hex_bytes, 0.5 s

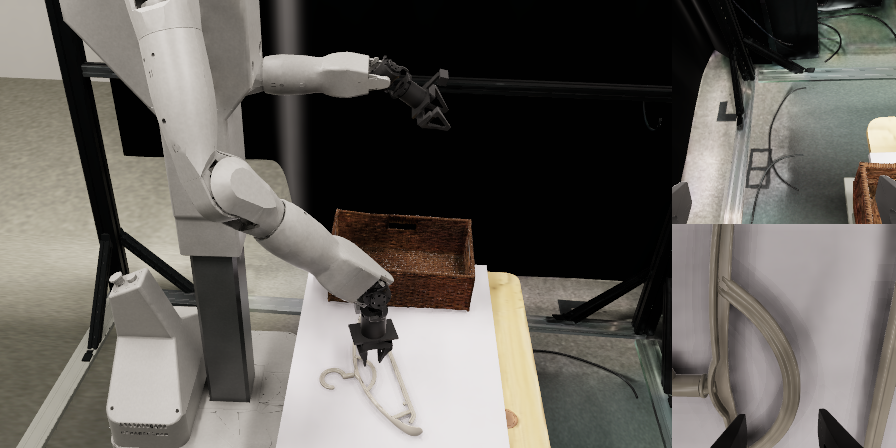R 84 1228 1233, -1 100 -1, 98 1 20, 34. L 296 885 1806, 80 60 0, -8 11 -99, 89. Base. Camera 1277, 0 56 83, 100 0 0

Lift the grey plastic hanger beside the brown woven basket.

80180A8EB7F58167E79F7800800800800800800021800800800
